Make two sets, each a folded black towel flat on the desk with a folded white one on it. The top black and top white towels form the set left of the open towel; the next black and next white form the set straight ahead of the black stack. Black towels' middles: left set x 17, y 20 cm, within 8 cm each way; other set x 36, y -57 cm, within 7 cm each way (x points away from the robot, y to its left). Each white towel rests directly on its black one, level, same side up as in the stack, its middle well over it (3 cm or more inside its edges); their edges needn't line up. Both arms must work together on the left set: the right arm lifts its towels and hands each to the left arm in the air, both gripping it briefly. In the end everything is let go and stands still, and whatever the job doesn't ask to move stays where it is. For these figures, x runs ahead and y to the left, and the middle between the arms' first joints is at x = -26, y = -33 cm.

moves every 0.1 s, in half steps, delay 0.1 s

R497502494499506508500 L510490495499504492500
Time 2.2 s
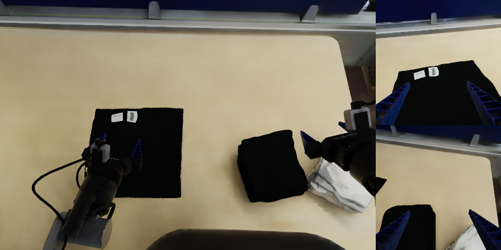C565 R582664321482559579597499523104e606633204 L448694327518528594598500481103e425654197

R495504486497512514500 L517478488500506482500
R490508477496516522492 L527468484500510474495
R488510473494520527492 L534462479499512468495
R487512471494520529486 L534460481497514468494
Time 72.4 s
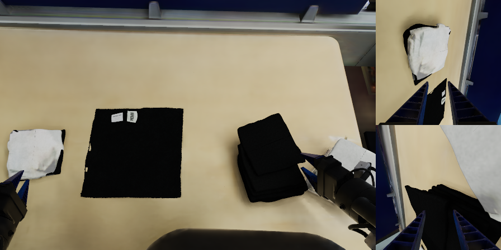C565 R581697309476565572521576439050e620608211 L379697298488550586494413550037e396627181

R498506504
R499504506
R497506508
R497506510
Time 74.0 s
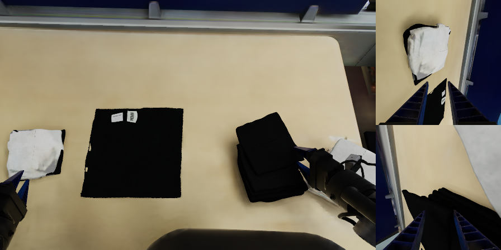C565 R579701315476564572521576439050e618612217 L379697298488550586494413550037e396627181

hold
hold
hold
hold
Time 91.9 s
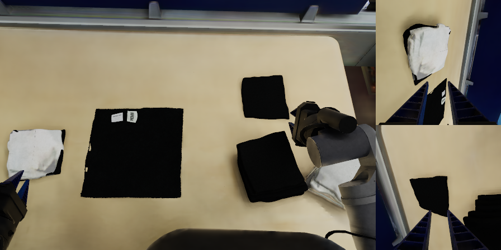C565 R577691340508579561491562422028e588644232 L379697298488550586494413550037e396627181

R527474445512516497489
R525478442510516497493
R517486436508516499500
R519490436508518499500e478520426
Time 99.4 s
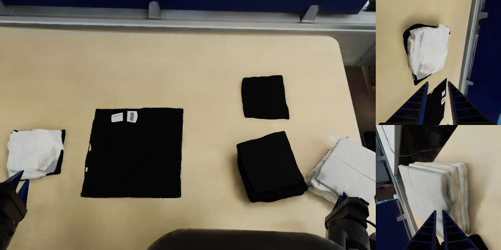C565 R609701284550561561461579453013e577642173 L379697298488550586494413550037e396627181

hold
hold
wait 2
R497500494
R495500488
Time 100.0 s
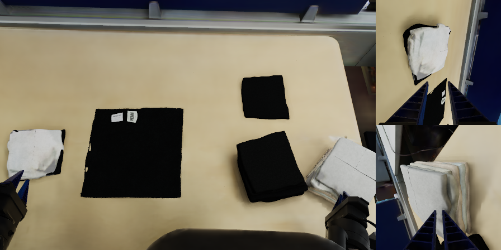C565 R608700284550561562462580453013e576642173 L379697298488550586494413550037e396627181

R486500483
R482500479
R480500478
R478502476
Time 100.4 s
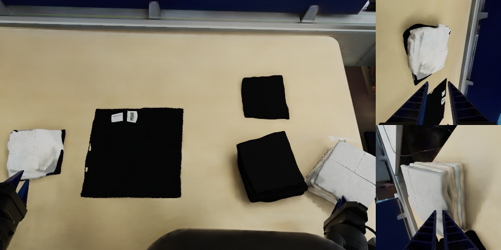C565 R606700281550560562462580453013e574641170 L379697298488550586494413550037e396627181

R480504480
R484506481e497488486
R491504489500500500519e507490491
R494506495500498500519
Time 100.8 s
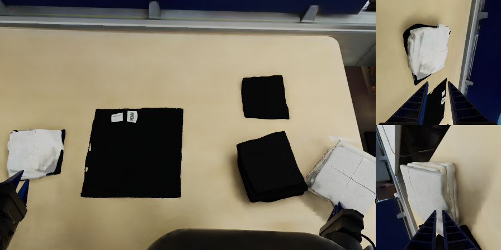C565 R603700277550560562462580453014e572639166 L379697298488550586494413550037e396627181

R497506494506486497528
R501508490509474493515
R509510483513474489507
R509508485519478488500
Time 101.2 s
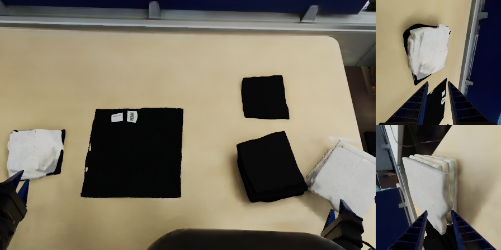C565 R602700277543554572472584454043e572635163 L379697298488550586494413550037e396627181

R509512485511488493500
R511512485513492493500
R506504495514494495500
R509510491
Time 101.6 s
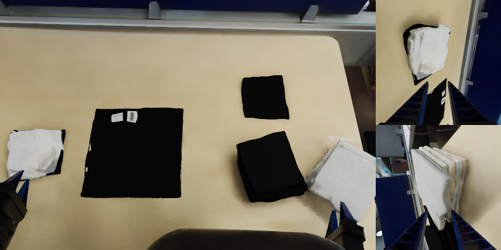C565 R603701275538542583483591462044e560636161 L379697298488550586494413550037e396627181

hold
hold
hold
R504502500506488497500
R508502497514476495500
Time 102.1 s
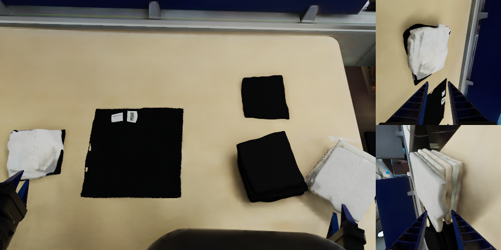C565 R603701275536540584484592464044e558638162 L379697298488550586494413550037e396627181

R518506494514476495500
R516506501514478495500
R515504511510484497500
R515504517504492500500e547502512
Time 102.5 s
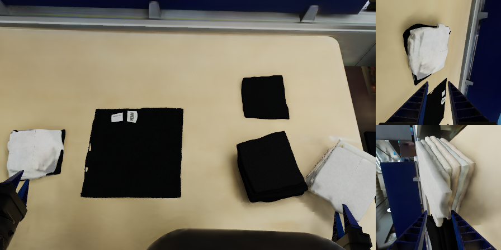C565 R605702275521530593494596471044e559642167 L379697298488550586494413550037e396627181

R509502515e543496504
R499506512
R501504512
R503500512
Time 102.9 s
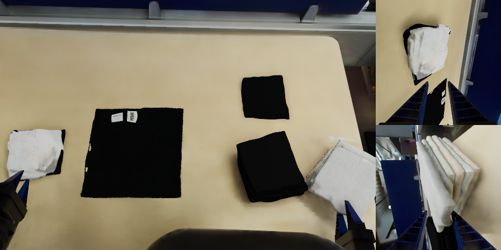C565 R607702278519528594495596472044e565642168 L379697298488550586494413550037e396627181

R503502512
R501502508e518498502
R501502506e520496500
R501504506
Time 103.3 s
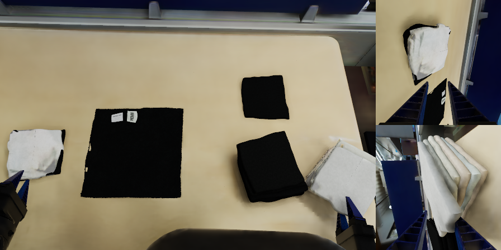C565 R608701281519528594495596473044e567642169 L379697298488550586494413550037e396627181

R502504504
hold
hold
hold
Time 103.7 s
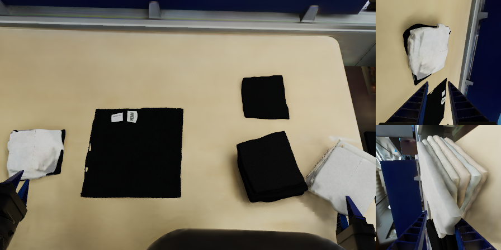C565 R608702281519528594495596472044e569642169 L379697298488550586494413550037e396627181

hold
R498502496502500500485
R497500492502500500485
R499496492500500500476
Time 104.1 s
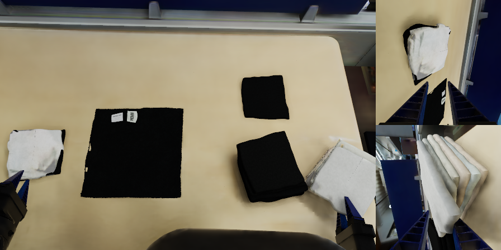C565 R608702281519528594495596473033e568642169 L379697298488550586494413550037e396627181

R501492494500500500482
R502486496502500500479
R502482496504500500482e509490489
R502478498504498500484e515486489
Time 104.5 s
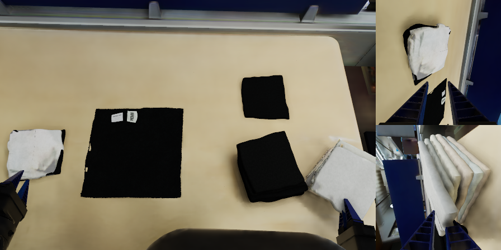C565 R608700280519526595495597474017e568641168 L379697298488550586494413550037e396627181

R498476500502496498484
R499462506508494497485
R501452510512492499491
R505442516514488499491
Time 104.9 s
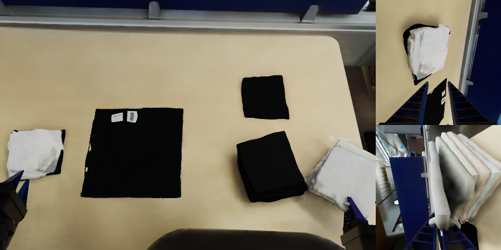C565 R608693281515521596496598479010e571639167 L379697298488550586494413550037e396627181

R506438520514486497491
R508440525512488497491e543484504
R507442530510490499491e543484504
R500470518506494497491
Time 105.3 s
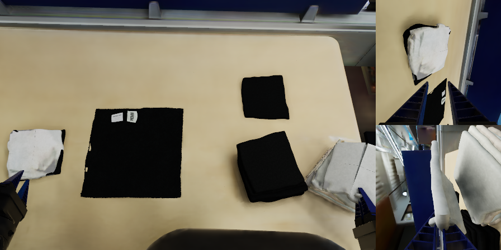C565 R609681286507512599499599488010e578637167 L379697298488550586494413550037e396627181

R498490504
hold
hold
hold
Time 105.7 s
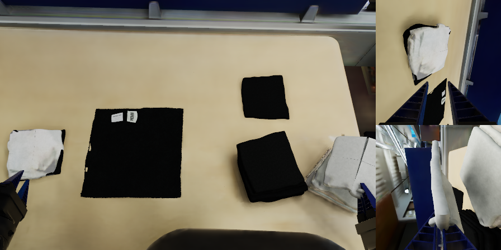C565 R609678287505511599500599489010e580636168 L379697298488550586494413550037e396627181

hold
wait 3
R493500515500500502491
R485498531
R472494551498500504491
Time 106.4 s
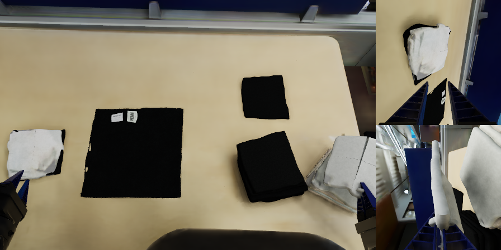C565 R609678289506511599500599489010e580637168 L379697298488550586494413550037e396627181

R469492559499502506491
R465490561
R465492561498500504491
R465492561497502506491
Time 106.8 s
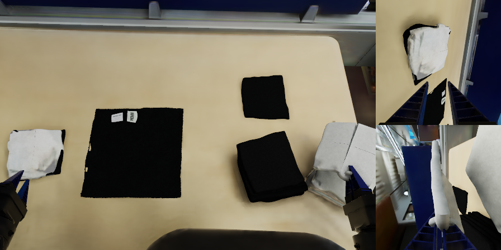C565 R603677300507513599497599488010e581640173 L379697298488550586494413550037e396627181

R461490564
R461494562499500506491
R463496561499500506491
R463494561498500504491
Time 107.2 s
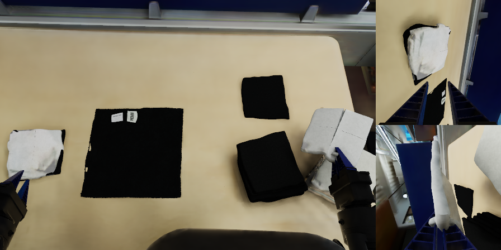C565 R596677312509515598493599485010e583643180 L379697298488550586494413550037e396627181

R461496560496502504491
R461496560497502506491
R459496560497500506491
R461498558497500506491
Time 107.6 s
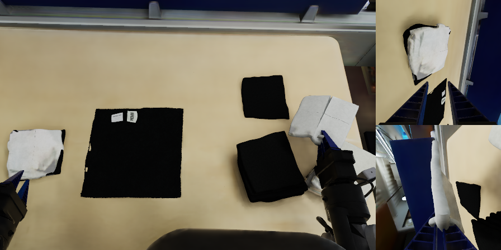C565 R589676325510518598489598483010e584647190 L379697298488550586494413550037e396627181

R461502558495502506491
R459504558494502505491
R457502558494502505491e477520556
R459504556495502506491e473520557
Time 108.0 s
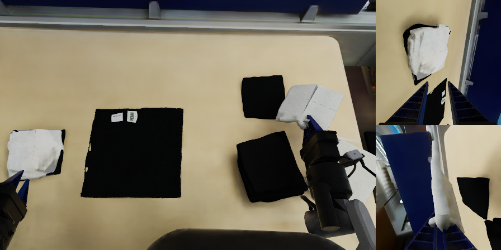C565 R581677336511523597486597479010e584650201 L379697298488550586494413550037e396627181

R459504556495502508491
R459508556493502507491
R457508556493502507491
R459510556491502507491
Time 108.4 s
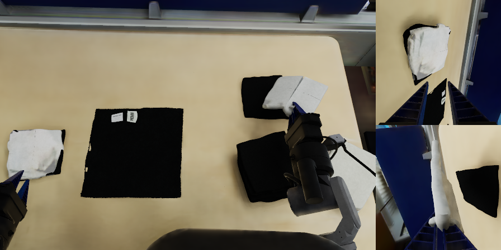C565 R574679347512528595480595475010e579653213 L379697298488550586494413550037e396627181

R458512554491502507491
R458516554489502509491
R460522552487502511491
R470532545483502514491
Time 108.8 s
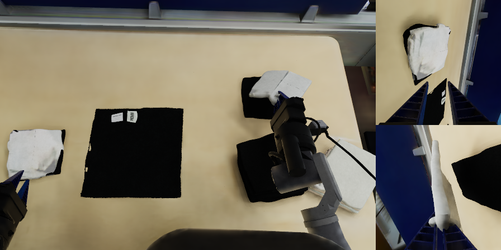C565 R566682358512537592474591467010e574652226 L379697298488550586494413550037e396627181

R475546536477500518491
R490556521476500520491
R501560508474500520491
R504556502473500518491
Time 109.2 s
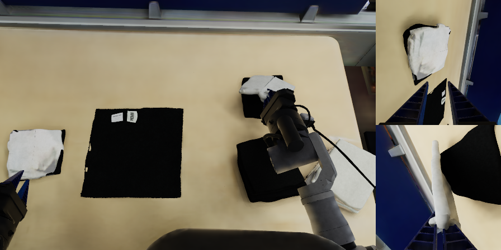C565 R561692364505553585461579453010e575648238 L379697298488550586494413550037e396627181

R504542504477500516491
R502532504483500512491
R504528502487500507491
R502522500489500507491
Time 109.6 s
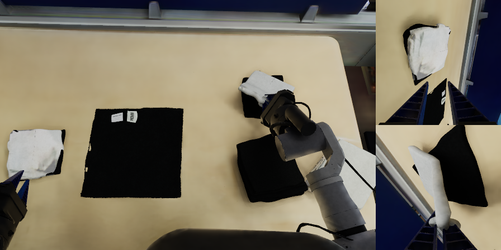C565 R561701364498565576452566442010e578643245 L379697298488550586494413550037e396627181

R502516500490502505491
R500508500494500503517
R498504500494500503517
R498508496490500505516
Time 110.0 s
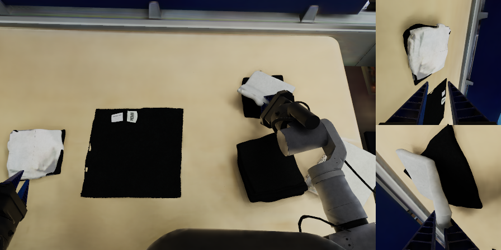C565 R561704364496569572450561439019e578641248 L379697298488550586494413550037e396627181

R493512493489500509506
R499510494493500507500
R500508496494500505500
R498508496494500503500
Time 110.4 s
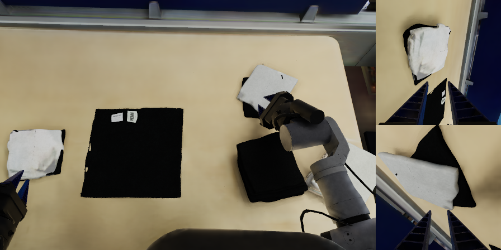C565 R560706363492573567447554435030e578640250 L379697298488550586494413550037e396627181

R495510494492500503500
R496508496494500505500
R496506496
R498506496496500502500
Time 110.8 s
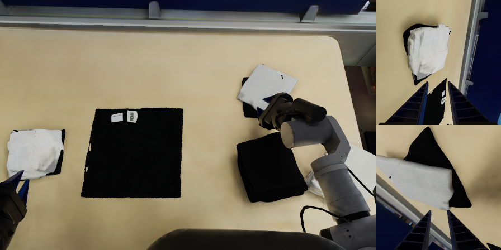C565 R559708362490576565445550433030e578639251 L379697298488550586494413550037e396627181

R498504496
hold
hold
hold
